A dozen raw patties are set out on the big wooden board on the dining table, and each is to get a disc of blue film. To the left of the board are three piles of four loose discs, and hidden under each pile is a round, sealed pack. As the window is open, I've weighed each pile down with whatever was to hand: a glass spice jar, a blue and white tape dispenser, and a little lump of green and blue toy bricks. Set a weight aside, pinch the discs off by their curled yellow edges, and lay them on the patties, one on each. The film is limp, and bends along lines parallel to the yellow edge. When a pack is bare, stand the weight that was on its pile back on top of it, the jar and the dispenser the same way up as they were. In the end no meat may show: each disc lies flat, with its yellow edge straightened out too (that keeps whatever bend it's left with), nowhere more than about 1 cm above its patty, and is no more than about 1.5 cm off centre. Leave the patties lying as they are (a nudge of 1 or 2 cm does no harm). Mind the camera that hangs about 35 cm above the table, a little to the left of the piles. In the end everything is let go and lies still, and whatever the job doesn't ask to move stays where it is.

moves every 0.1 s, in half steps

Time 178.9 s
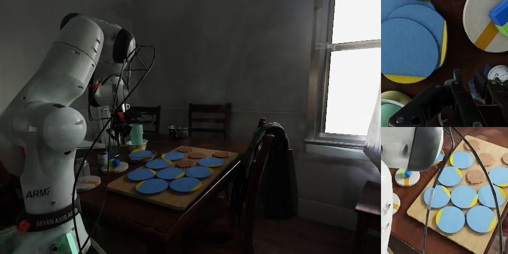C512 R404581545498600507425503433024e434466435

R530500553504396500500
R528498561504396500500
R528500565504396498500
R526500569504396498500
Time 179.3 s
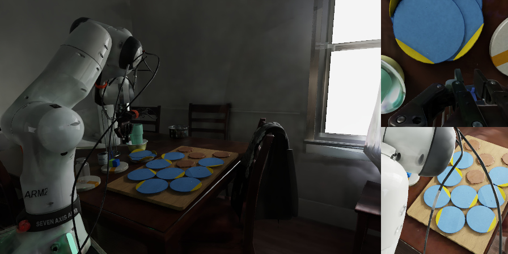C512 R409580550497600508469507405022e439470438

R524502571504396498500
R522506573504398498500
R524512573504398498500
R522534573504402498500
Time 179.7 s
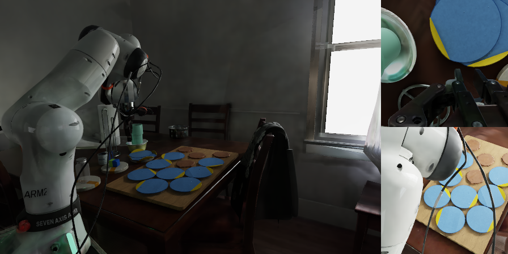C512 R413579558497599510521510403022e442476441

R520552573504406500500
R514568562502432502500
R506578548500458502500
R501560536498478502500
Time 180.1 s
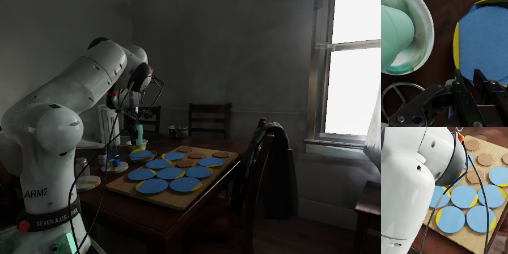C512 R415587563495599510552511415022e444485446

R497538528500488502500
R499518526500494502500
R503508522
R505506522
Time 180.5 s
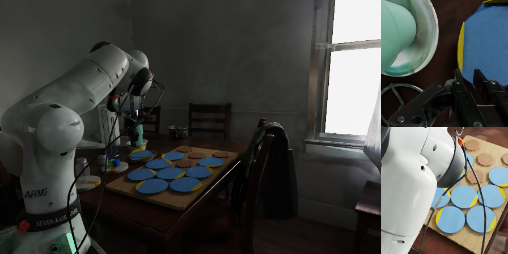C512 R414589565494599510554512417022e444488447

R505508518
R505510516
R504510510
R504506506
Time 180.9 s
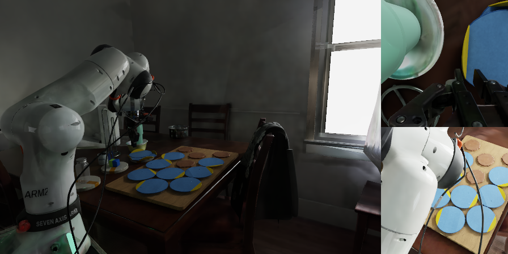C512 R414591567493599510555512417022e444490448

R504502502
hold
R502496498
R500496498
